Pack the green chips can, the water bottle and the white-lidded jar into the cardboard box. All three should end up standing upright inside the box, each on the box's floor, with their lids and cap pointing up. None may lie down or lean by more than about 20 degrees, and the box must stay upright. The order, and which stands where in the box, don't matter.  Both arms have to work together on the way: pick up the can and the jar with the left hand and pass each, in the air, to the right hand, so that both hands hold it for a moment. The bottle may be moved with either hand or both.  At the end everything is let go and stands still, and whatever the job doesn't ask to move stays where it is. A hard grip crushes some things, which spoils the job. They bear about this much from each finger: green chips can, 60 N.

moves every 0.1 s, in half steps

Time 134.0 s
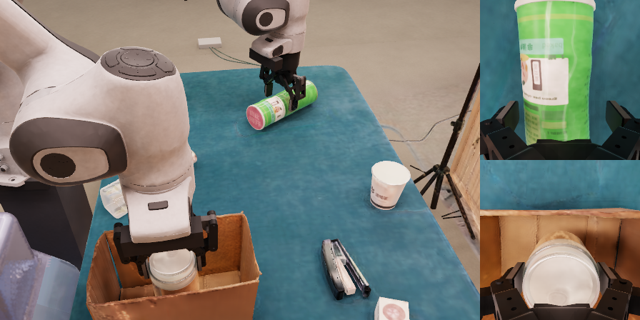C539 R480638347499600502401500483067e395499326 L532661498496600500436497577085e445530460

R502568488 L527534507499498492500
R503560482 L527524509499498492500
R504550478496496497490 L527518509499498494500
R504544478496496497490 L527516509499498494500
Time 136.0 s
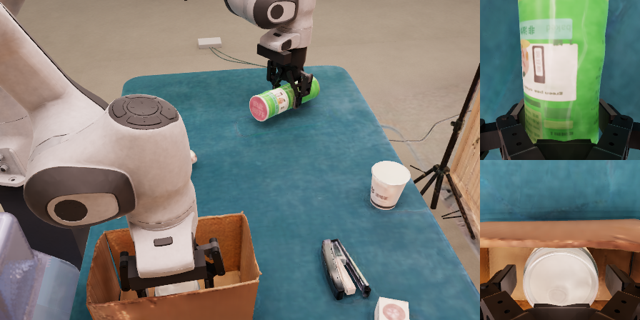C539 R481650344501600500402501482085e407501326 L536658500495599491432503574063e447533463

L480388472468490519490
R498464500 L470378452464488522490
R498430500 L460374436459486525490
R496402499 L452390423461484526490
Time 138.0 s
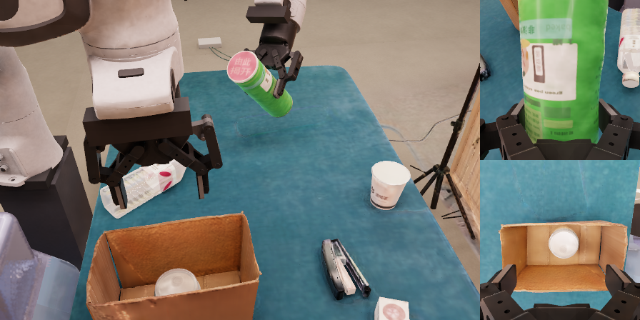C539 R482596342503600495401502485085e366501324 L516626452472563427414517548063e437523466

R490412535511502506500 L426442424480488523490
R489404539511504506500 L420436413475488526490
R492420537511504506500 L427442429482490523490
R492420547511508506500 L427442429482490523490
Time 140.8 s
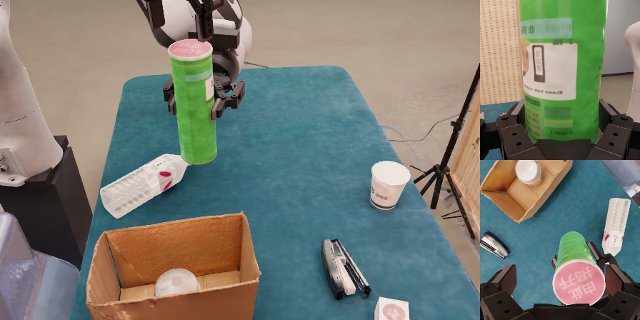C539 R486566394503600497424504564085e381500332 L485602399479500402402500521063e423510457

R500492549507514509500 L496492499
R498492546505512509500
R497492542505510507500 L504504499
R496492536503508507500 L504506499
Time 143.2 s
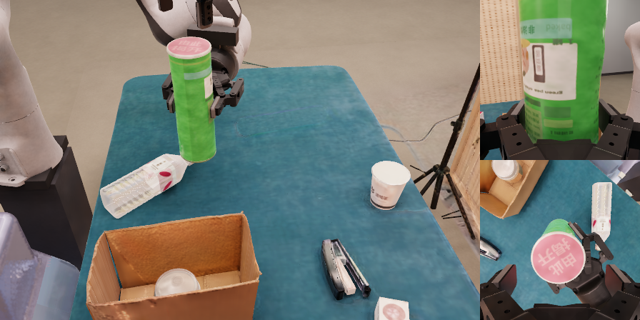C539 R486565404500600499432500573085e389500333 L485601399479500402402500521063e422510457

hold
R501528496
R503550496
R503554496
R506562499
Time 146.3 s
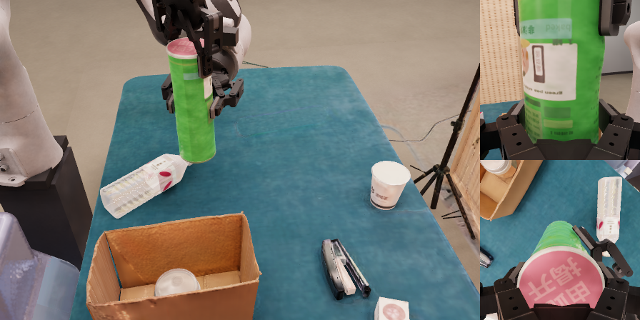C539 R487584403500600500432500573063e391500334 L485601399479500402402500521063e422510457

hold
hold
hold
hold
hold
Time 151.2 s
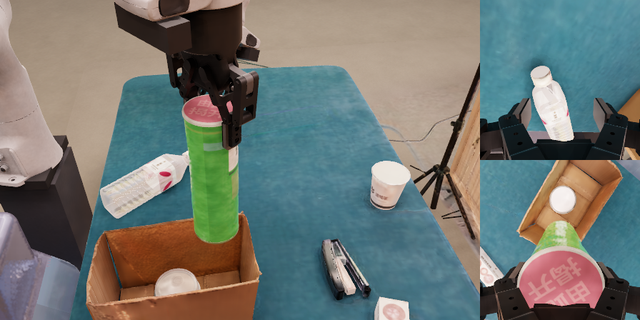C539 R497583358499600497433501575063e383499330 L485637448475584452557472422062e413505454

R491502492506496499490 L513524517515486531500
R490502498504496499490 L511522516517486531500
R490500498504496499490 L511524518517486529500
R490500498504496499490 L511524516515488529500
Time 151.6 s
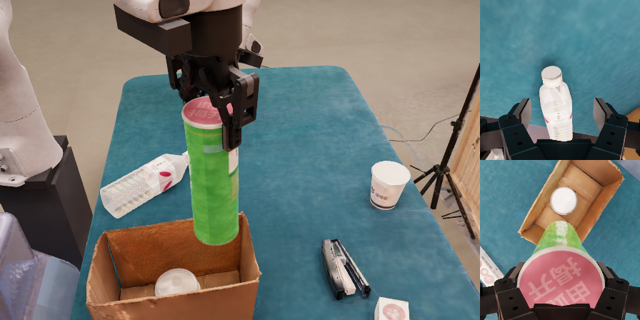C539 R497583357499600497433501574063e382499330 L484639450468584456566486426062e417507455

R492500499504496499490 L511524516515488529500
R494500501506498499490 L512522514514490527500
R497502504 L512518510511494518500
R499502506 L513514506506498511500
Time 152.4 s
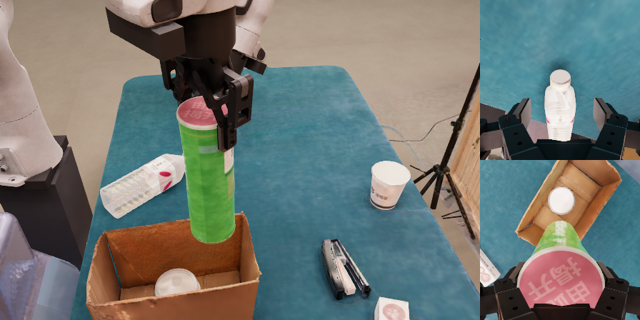C539 R496583357500600500432500573063e380499329 L485641452460582459571499430062e423510456

L508506503
L504506501
hold
hold
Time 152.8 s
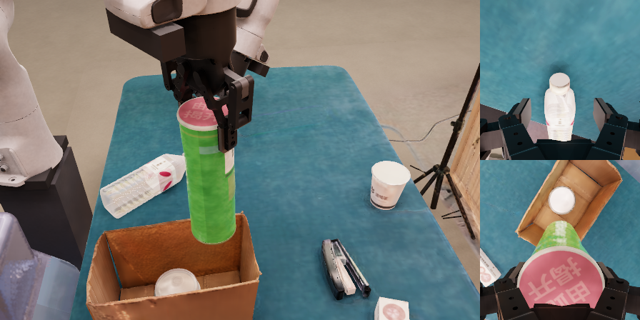C539 R496583357500600500432500573063e380499329 L486642452459582459571500429062e424511456

hold
L498496500
L498496500
L498496500
L498496500
L498496500
L498496500
L498496500
L498496500
L498496500
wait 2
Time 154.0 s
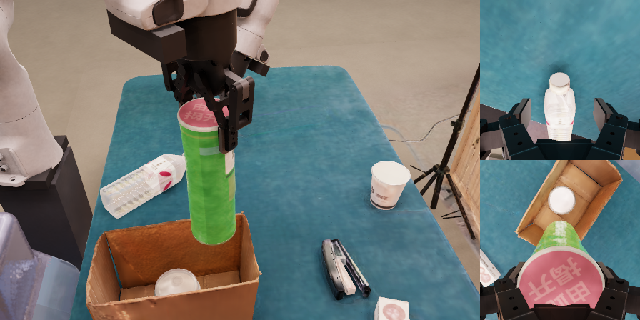C539 R496583357500600500432500573063e381499329 L486642452459582459571500429062e424511456

hold
hold
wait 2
R508522503 L487518492
R513548504 L480536484
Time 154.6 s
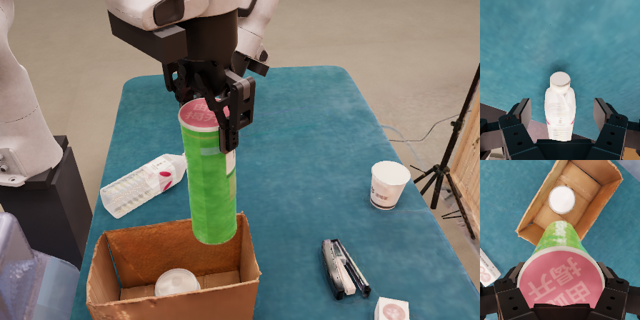C539 R497584357500600500432500573063e381499329 L485642452459581459571501429062e424511455

R511576504 L470556475
R504598503 L469574466
R498582500 L481566470
R494582499 L483572467
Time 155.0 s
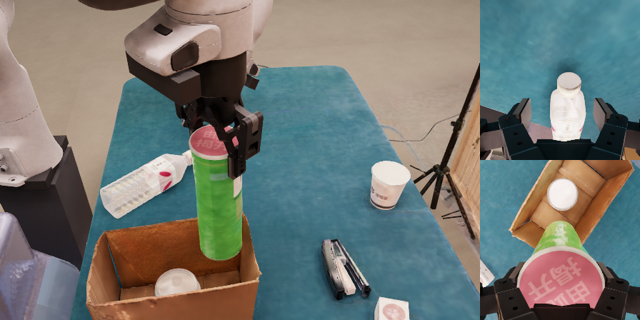C539 R498595358499600502432498573063e386499329 L479649449457581460570503429062e425511455

R494582497 L486576463497500493500
R494564497 L493564468497500493500
R493574495 L493562468497500493500
R493578495 L497556471497500493500
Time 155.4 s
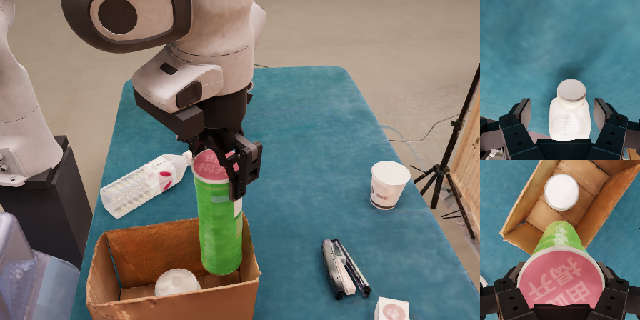C539 R498605358499600503432498573063e390499329 L475656446456581461570503428062e428513455

R493566493 L502546476497498493500
R493566493494500499490 L502542478497498493500
R495560493494500499490 L505538481497498493500
R495554491494498499490 L505536481497498493500
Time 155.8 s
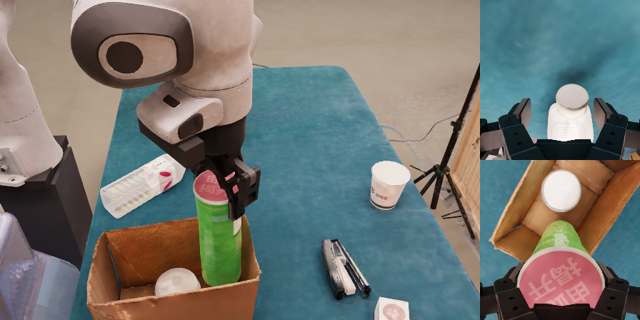C539 R498614359499600503432497574063e395499329 L474660444456581461570503429062e429514454

R495544491492498499490 L507534481497498493500
R495538491492498499490 L511528484497498493500
R495532493492500497490 L513524486497498493500
R493530493494500497490 L514522488497500493500
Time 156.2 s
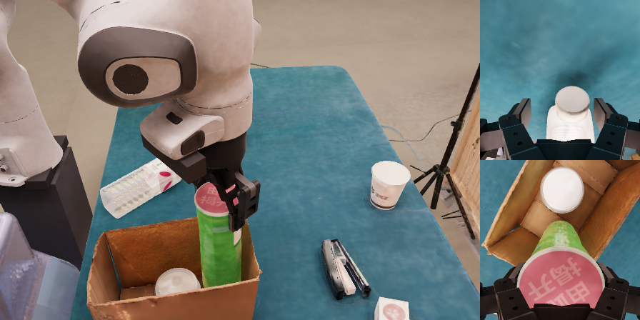C539 R498620359499600503432497574063e398500328 L473661444456581461570503429062e430514454

R493528491494498499490 L514520488497500493500
R492520490494498499490 L514520488497500493500
R493520491494498499490 L510518490
R493520491494498497490 L507514493
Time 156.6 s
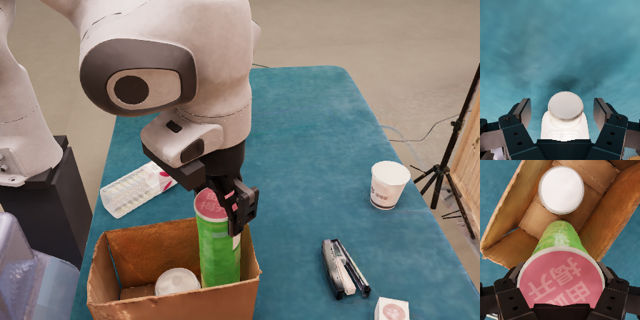C539 R498622359499600503432497574063e399500328 L474663442458582460570501429062e431515454

R493522491494498497490 L505508497
R493518491494498499490 L504502501500498500460
R493514491494498499490 L504498503500498500460
R495508491494498499490 L504496503500500500460
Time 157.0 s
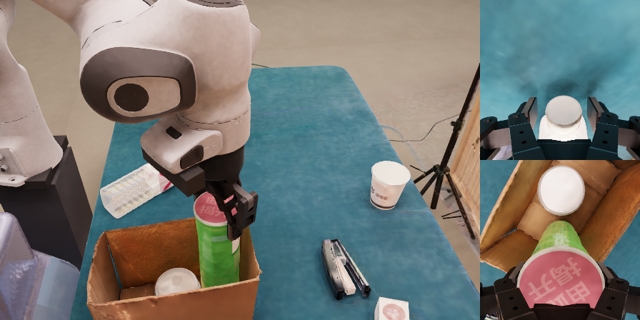C539 R497624358498600503432497574063e400500328 L474664442459582460570500429045e432516454

R495506491492498497490 L504496503500500500460
R495506491492498497490 L504496503500500500460
R495506491494498497490 L502496502500500500469
R495506493 L502496502500500500470
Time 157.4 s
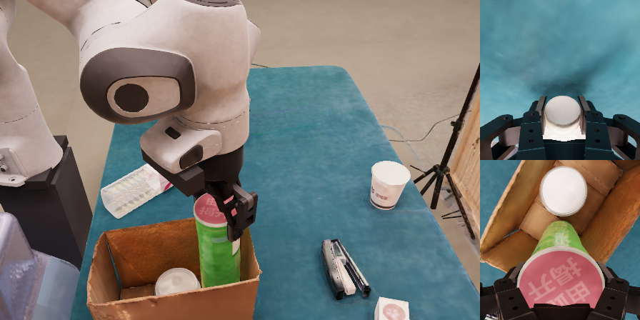C539 R497624358499600501432499573063e400500328 L475664442459582460570500429030e432516454

R495502493 L500496502500500500470
R497500495 L500496502500500500470
R499498496
R501496496
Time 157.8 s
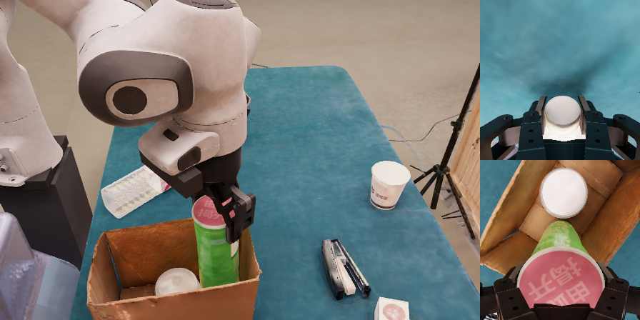C539 R497625358500600501432499573063e400500328 L475664442459582460570500429030e432516454

R501496496
R501496496
R498496498
hold
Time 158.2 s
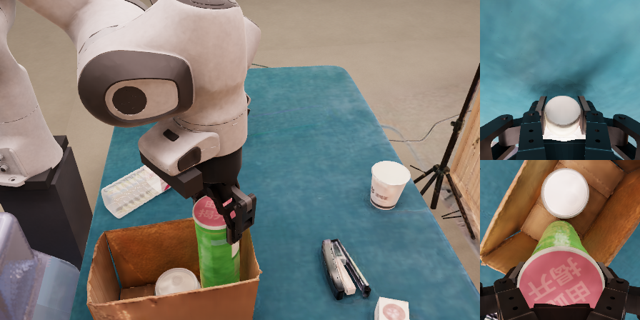C539 R497625357500600500432500573063e400500328 L475664442459582460570500429029e432516454

hold
hold
hold
hold
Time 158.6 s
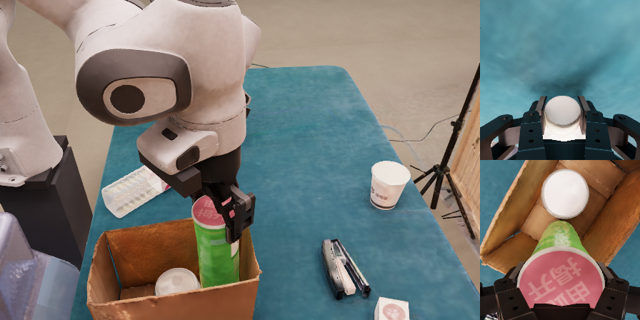C539 R497625357500600500432500573063e399500328 L475664442459582460570500429029e431515454

L496498499
L496500499
L496500499
L496500499
L496500499
L496500499
hold
R500500500500500502522 L498470500499506496490
R500500500500500502522 L498440500496510489490
R502500500500500502522 L498436502496512487490
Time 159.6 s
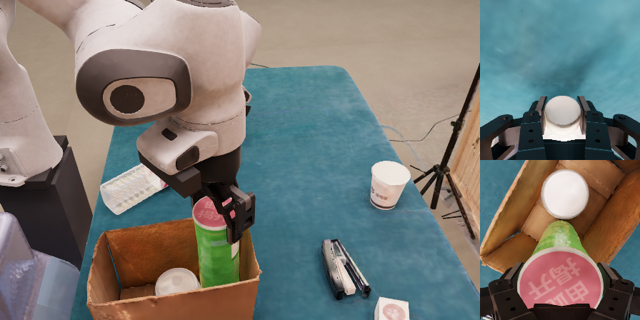C539 R497625357500600500432500573074e399500328 L475660442460582459569497427029e429514454

R500500500500500502516 L496418499495516481490
R500500500500500502507 L491410494496520479490
L489406492496522477490
R500484500 L485402479493528470490
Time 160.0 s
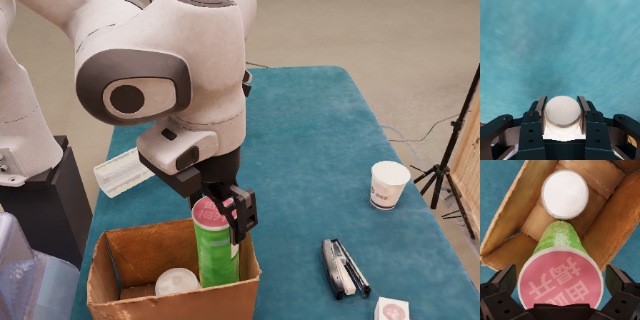C539 R496625357500600500432500573085e399500328 L476648441465584459561488422029e418507452

R502466500 L485402469492532466490
R502444500 L483406458490536462490
R502426502 L482408452491536460490
R502414502 L483410446489534459490
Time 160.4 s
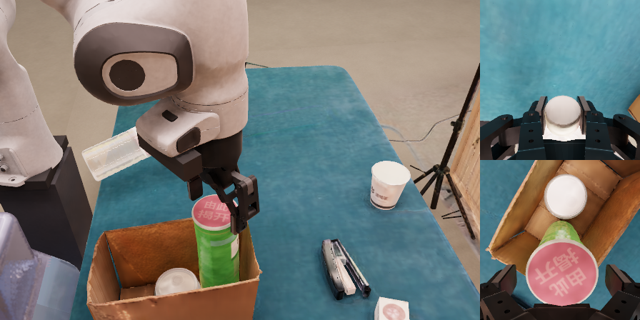C539 R497617357499600498432501573085e396500329 L475634437473588461543475413029e402501448

R500408502 L484410442487534457490
R501408504506494503500 L486410441487534457490
R503408505508488503500 L486410443487534457490
R509424508509480508500 L486412443487536457490
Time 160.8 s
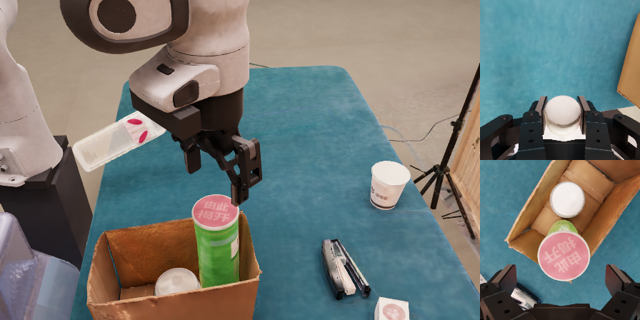C539 R497603357499600497430501571085e389499329 L474622429483590459520463409029e386499445

R512438510508476510500 L486412443487536457490
R516460513510472512500 L486412443485536459490
R518478515510470512500 L486412443485534459490
R520492516512468512500 L487412443485534459490
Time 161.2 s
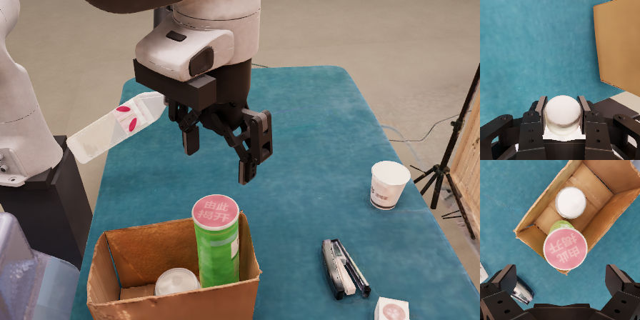C539 R499596356496600498421498562085e389499329 L473609422493589456495455411029e371500444

R523500518512468514500 L487410443485534457490
R525502519512468514500 L487410445485534457490
R527502519512466514500 L487410445483534458490
R527500519510466514500 L487410445483536458490
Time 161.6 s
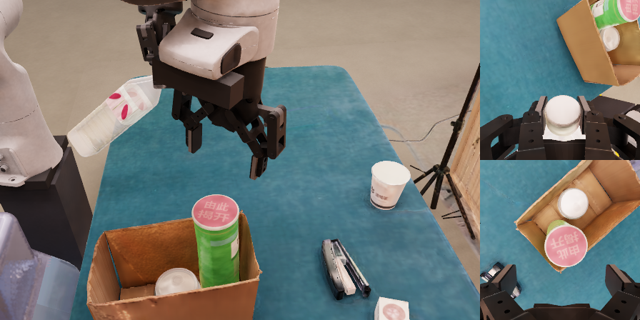C539 R501595357491600499413493549085e394499328 L472596415502587451469454417029e358503445

R527500519510466514500 L487412445483536458490
R528500517510466514500 L487414443483536458490
R528500515508466514500 L486416439483536458490
R528500513508466514500 L486424431482536460490
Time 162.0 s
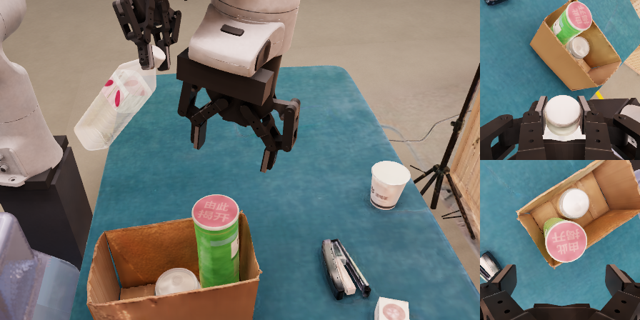C539 R503593358485599500407486535085e400500328 L471583407509582444445457428029e349506449

R529500511506466513500 L485432424482534460490
R531500511506466513500 L484446414484534461490
R531502509504468513500 L487458409484532461490
R527504509505474509500 L494474428487522469490
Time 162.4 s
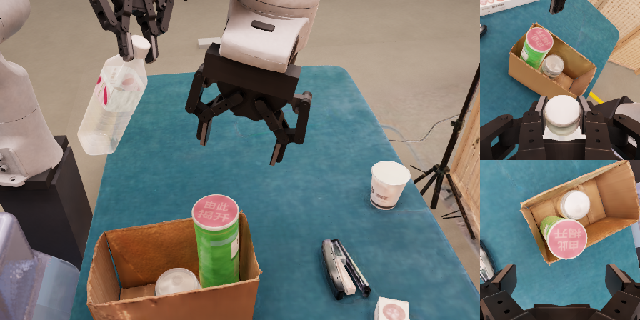C539 R505592359480598500404481521085e405501327 L468575395512576436426464444029e344509453

R525504506503476509500 L496486426489520470490
R523504506503474509500 L497492420489520470490
R521504506503476509500 L497494422491518472490
R523504506503476509500 L495496414491518472490
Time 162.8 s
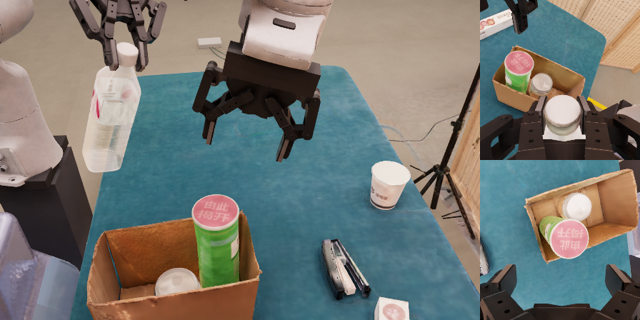C539 R507591359477597499403477511085e409502327 L466573384513571430415472455029e344509457

R525504506503476509500 L498498408491520470490
R525504506503476509500 L500502409491518472490
R525504508503474509500 L498504404491520472490
R525504508503474509500 L500508405493520472490
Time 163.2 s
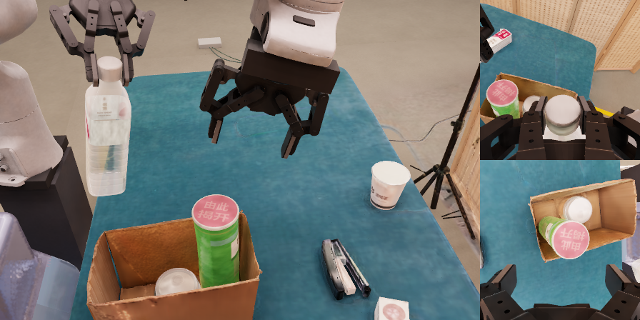C539 R508590359474596497403474501085e413503327 L464572371514565425407482467029e347508460

R525504508503476507500 L503508411492518474490
R521506508503482507500 L508506432495512481490
R519508507503484507500 L510502441495510483490
R517508507501484506500 L513498445494508485490
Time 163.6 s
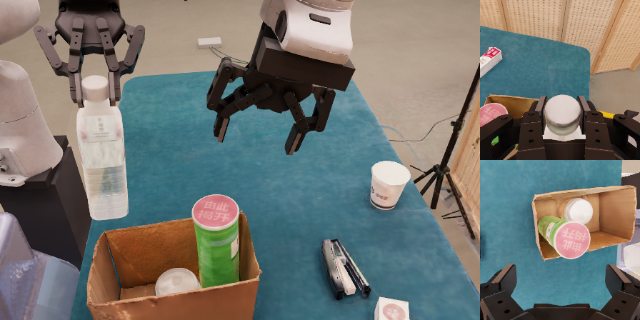C539 R510590359472596497404472494085e416504327 L462573362513562422403490476029e352506461

R517508507501484504500 L515496446494506485490
R517508507501486504500 L515498448496506487490
R515508507501488504500 L514498452498504489490
R515508507501488504500 L515498458497502491490
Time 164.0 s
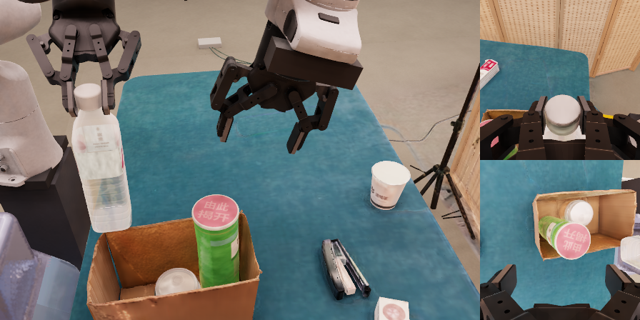C539 R511590359471595496405470490085e417505327 L461573357512560421402495481029e354505460

R513508506502488502500 L515498460497502491490
R513508506502490502500 L515498462497502491490
R513508506500490502500 L514498464497502491490
R513508506499490504500 L516498466497500493490
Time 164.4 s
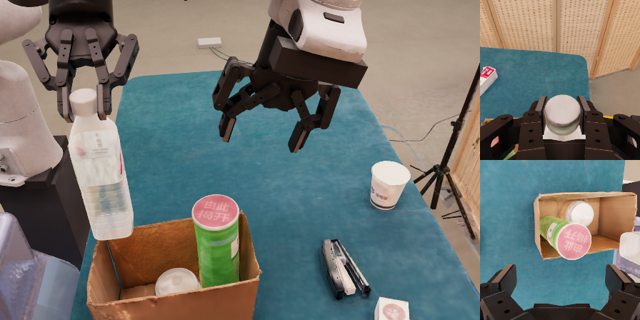C539 R511590360470595495406470487085e418505327 L461573354512558420401498484029e356504460

R511508506500492502500 L517500472
R510506504 L516500476
R506504501 L516500480
R504502499 L515498482
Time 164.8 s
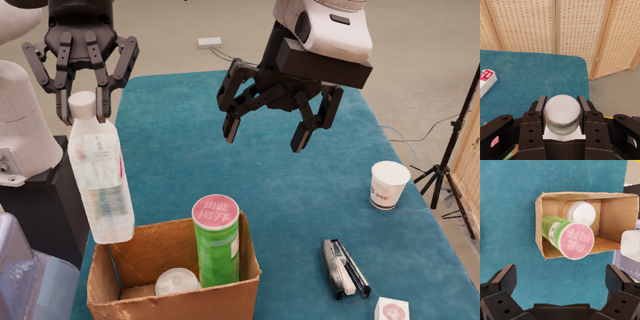C539 R512590360470595495406469484085e420506327 L461573353511558419401499485029e358504459

L515498482
L515498482
L513500484
L510502490
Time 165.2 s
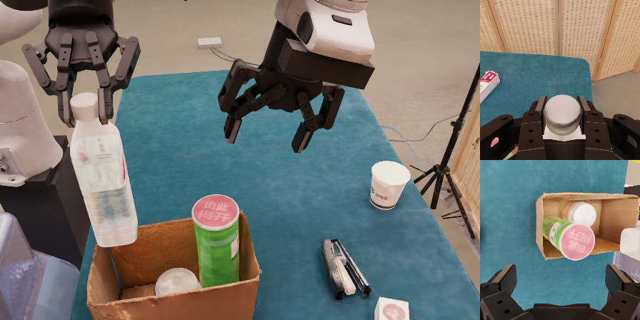C539 R513590360470595494406469484085e421506327 L462572351513557419401499484029e359503459

L507502495
hold
hold
hold
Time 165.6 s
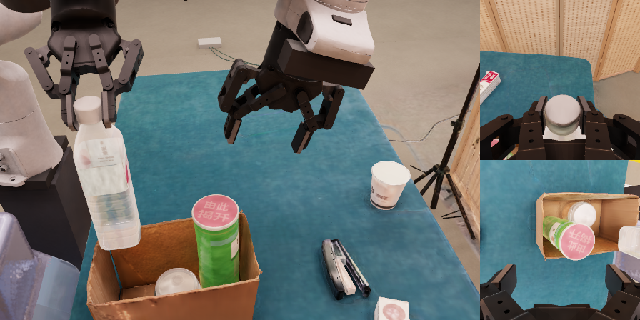C539 R513590360470595494406469484085e421506327 L463573350513557419401499483029e360503458

L497498504
L497498504
L497498504
L497498504
L497498504
L497498504
L497498504
L497498504
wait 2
L498502502
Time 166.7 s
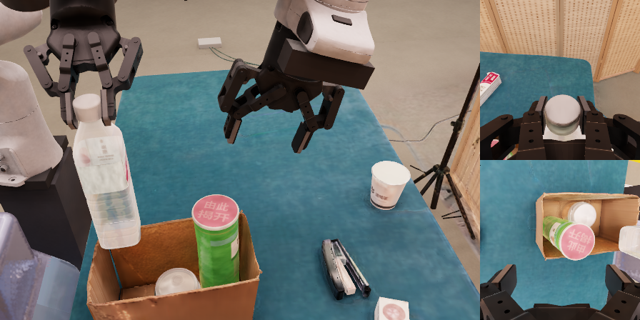C539 R513590360470595494406469484085e421506327 L463572350514557419401500483029e360503458

L498504502
L498504502
L496534499
L496562497
L496562497
L501578494
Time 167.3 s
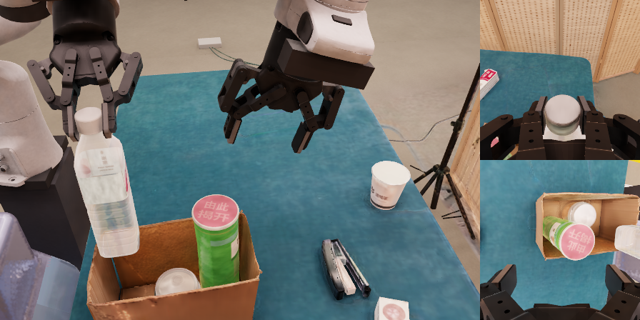C539 R513590360470595494406469484085e421506327 L462578351514556418401499483029e361502458

L503586492
L506580491
L506590491
L506594491
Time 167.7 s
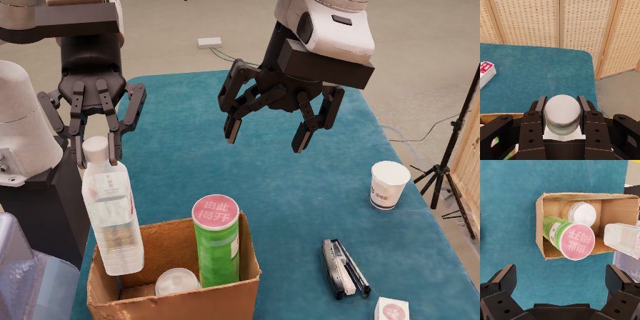C539 R513590360470595494406469484085e421506327 L462589351514556418402499483029e367501454

L506586491
L506592491
L506596491
L506584489
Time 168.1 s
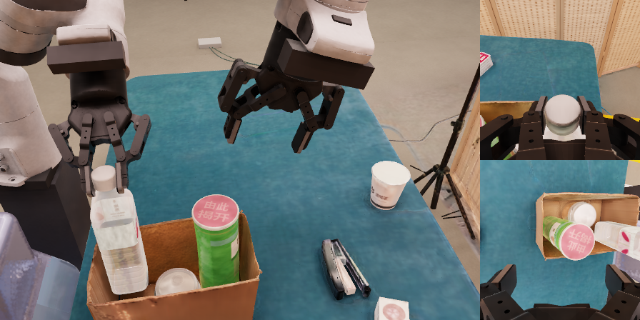C539 R513590360470595494406469484085e421506327 L462602351514556418402499482029e374499449

L508578489
L510572490
L512560488
L514554488
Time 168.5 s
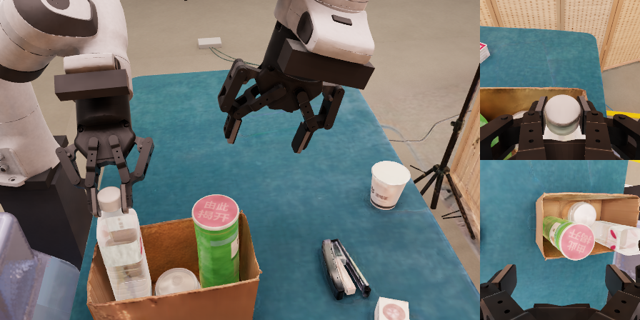C539 R513590360470595494406469484085e421506327 L461611352515557419402500482029e380499445

L515538486
L515524486
L514514488
L512508488
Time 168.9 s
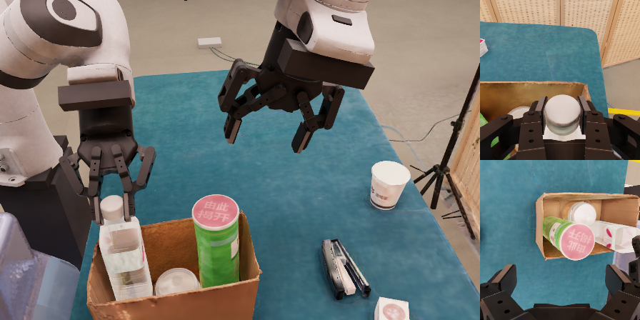C539 R513590360470595494406469484085e421506327 L462614352514558420402500482029e383499443

L512506490498504500540
L512504490498504500540
L512504490498502500540
L510504492500502500540
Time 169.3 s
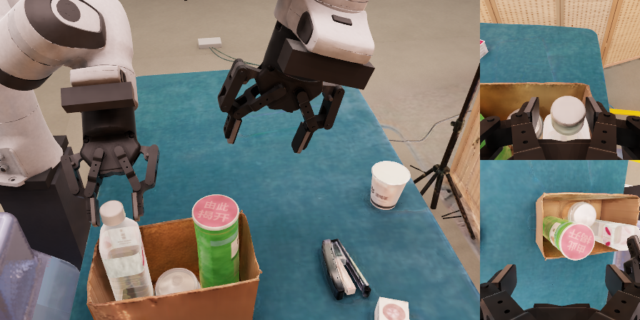C539 R513590360470595494406469484085e421506327 L463614351514558419401500483051e384499442

L504478501500502500539
L500452510500502500530
L494418523500502500521
L490390535500500502512
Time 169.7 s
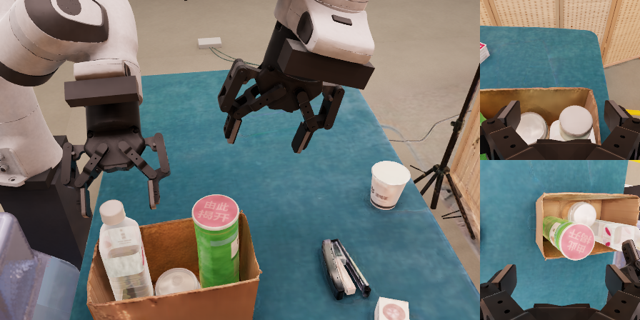C539 R513590360470595494406469484085e421506327 L465610351513558420401501485084e382499444

L482370544
L475362550
L468402545
L465444537
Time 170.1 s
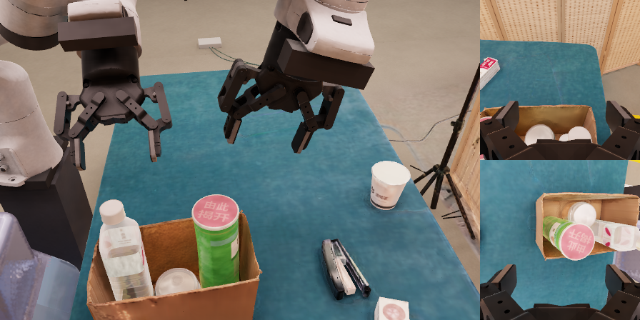C539 R513591360470595494406469484085e421506327 L466592354514556419401502484085e371500452

L465480528
L470500523
L475504518
L477502516
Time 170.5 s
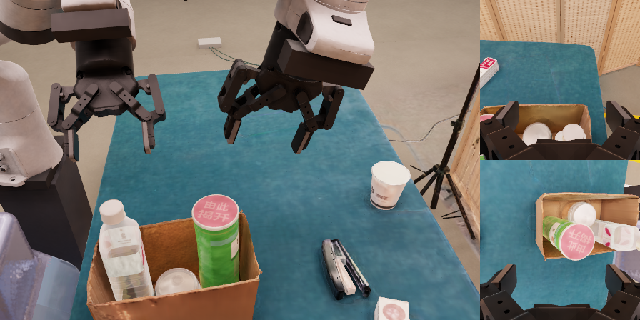C539 R513591360470595494406469484085e421506327 L464591356513557419401501484085e367501455

L482498513
L486494510
L491494507
L495496503
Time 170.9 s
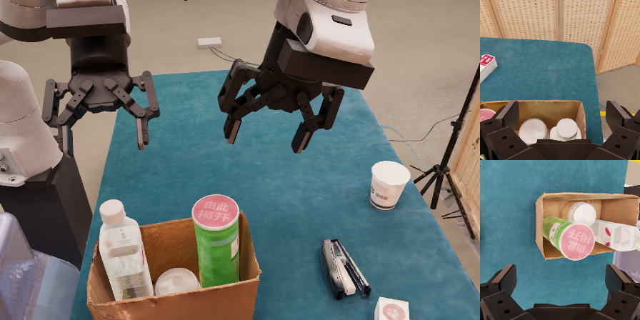C539 R513591360470595494406469484085e421506327 L462591357513557419401500484085e364501456

hold
hold
L505504497
L505504497
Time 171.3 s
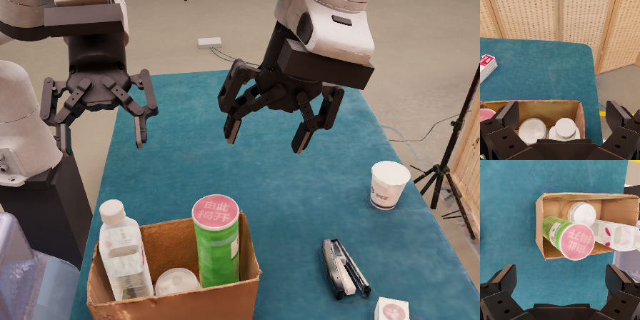C539 R513591360470595494406469484085e421506327 L462590358513557419401500484085e363502457

L505504497
L505502497
L505502497
L505502497
L505502497
L505502497
L505500497
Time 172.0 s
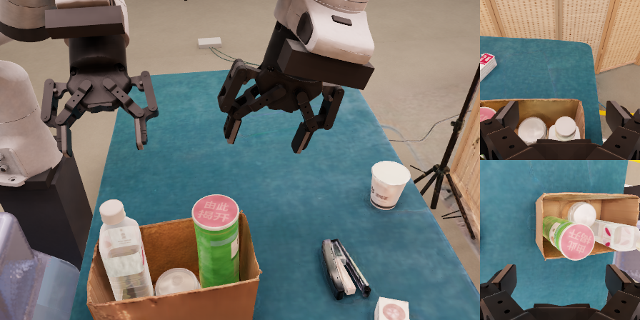C539 R513591360470595494406469484085e421506327 L462591358513558419401500484085e364502456

L505498497
L505496497
L503496496
hold
